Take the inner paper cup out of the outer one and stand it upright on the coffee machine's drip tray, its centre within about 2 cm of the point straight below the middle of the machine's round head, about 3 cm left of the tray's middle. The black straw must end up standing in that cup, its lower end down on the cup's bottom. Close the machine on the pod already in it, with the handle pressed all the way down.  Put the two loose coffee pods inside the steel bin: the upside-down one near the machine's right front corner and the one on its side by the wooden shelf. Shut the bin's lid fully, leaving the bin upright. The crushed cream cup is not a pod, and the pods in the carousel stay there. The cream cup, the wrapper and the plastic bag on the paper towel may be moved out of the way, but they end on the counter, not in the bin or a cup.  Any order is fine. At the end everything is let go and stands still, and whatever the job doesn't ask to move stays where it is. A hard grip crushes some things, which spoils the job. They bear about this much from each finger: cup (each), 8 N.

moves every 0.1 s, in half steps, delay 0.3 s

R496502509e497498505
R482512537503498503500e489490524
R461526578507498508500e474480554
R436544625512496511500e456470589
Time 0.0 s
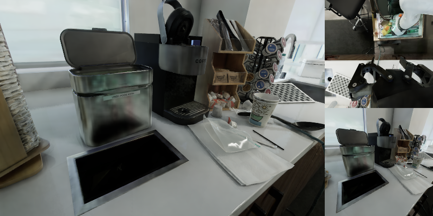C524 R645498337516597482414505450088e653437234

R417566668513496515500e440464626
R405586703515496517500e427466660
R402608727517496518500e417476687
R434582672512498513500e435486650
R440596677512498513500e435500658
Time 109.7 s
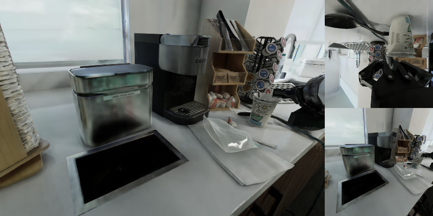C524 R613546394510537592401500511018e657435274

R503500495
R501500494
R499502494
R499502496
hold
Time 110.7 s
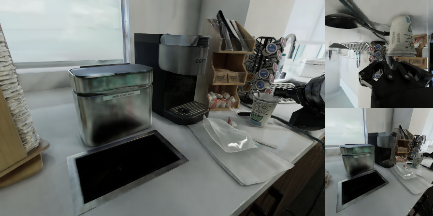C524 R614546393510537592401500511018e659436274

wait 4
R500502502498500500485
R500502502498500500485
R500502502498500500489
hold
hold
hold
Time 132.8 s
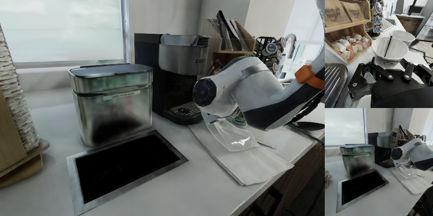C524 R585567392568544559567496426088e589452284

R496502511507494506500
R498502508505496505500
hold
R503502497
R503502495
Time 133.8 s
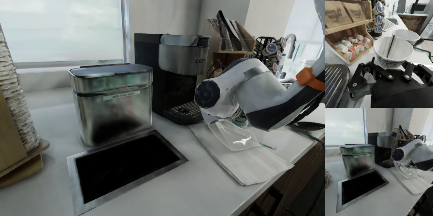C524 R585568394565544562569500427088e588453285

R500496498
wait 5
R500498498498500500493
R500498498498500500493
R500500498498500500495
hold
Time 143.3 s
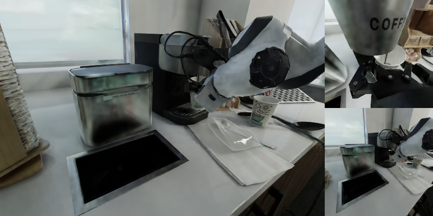C524 R536545398490542590599497512081e602442280

R495518493495494505500
R497514495495496503500
R499508496
R497504495
hold
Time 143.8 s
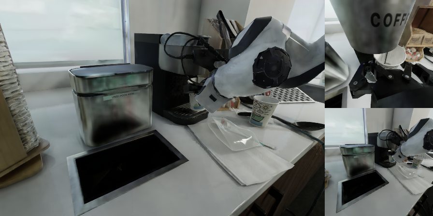C524 R536547398488543589599499514081e602442280

hold
hold
hold
hold
R498500502500500502500
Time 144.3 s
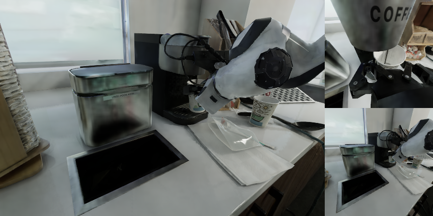C524 R535548397487544589599500515081e602442281

R491500502
R480502506501500506500
R472506506500500508500
R465510509500500508500
R463512510498500508500
R463512510498500508500
R465512513498500508500
R469512512
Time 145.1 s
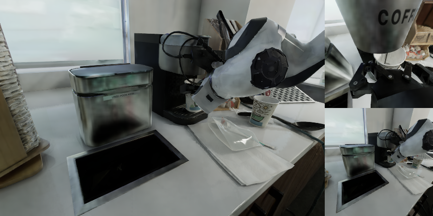C524 R531548398484543589599504515081e600444281

R471512510
R478514508
R485516505
R491518504
R497520503
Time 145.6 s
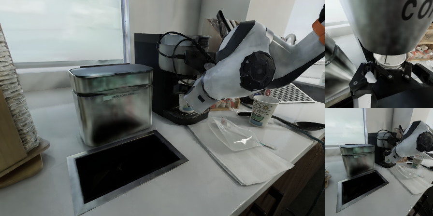C524 R526549399482543589598507516081e596446282

R499520504
R500518502
R498518502
R498518502
R498514502
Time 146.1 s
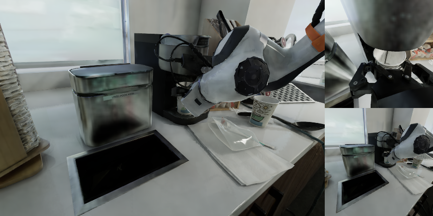C524 R525552399483543588598507516081e594448283

R497508503
R497504503
hold
hold
hold
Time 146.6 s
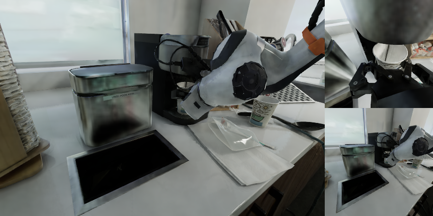C524 R525554399483544588599507515081e593449283

hold
R500502500502502500507
R500500500502502500507
R500500500502500500505
hold
R502496502
R502496502
R502496502
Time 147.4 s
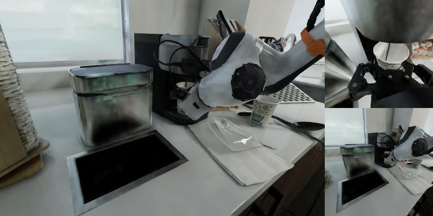C524 R524555399483544588598508515088e593449283

hold
hold
hold
R502500492
R503500484
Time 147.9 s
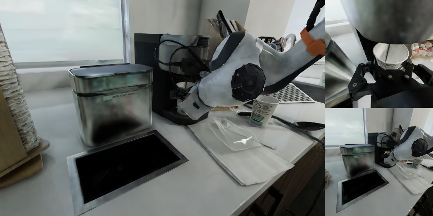C524 R524554400483543589599508515088e593449283

R506500471
R512500455
R518498434
R524492417
R527478402
R533466393
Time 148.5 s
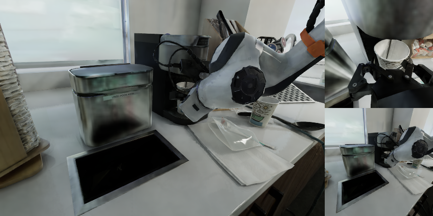C524 R524555397483542589598507516088e593448282

R533468413
R540454408496504501500
R545442403494506499500
R546430391495504497500
R548422379495504495500
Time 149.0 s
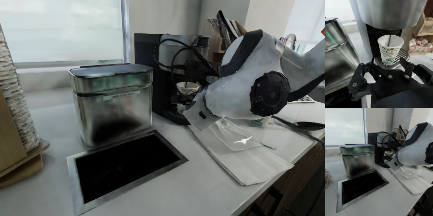C524 R524552384481541589598509517088e601442277

R545442403495502495500
R543466432493502492500
R539488461493502492500
R534500477493504492500
R528504484495504493500
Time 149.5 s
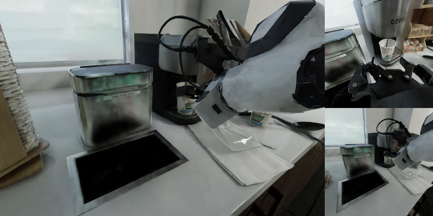C524 R527540369480540589598511517088e614436272

R524506485495502493500
R517502485497502493500
R513498488
R508496493
R502498498
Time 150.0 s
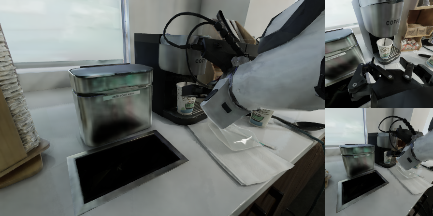C524 R530541367483542589598509515088e618434272

hold
hold
hold
R498502502
R498502502
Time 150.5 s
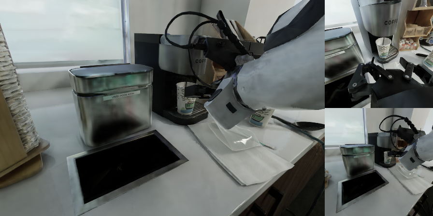C524 R531540366484543589599508515088e620434271

R498502502
hold
R498502502
R498502502
hold
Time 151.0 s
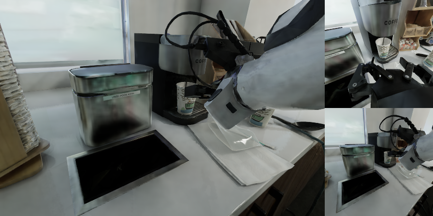C524 R531540366484543589599508515088e620434271

hold
hold
hold
hold
hold
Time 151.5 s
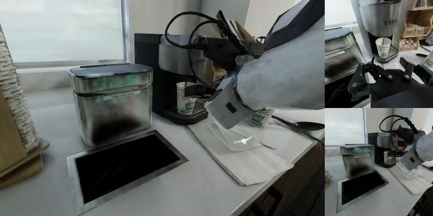C524 R531540366484543589599508515088e620434271

R498500502
R495498503
R495498503
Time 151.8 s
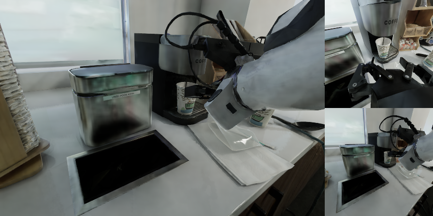C524 R531540366484543589599507515088e620434271

R495498503
done
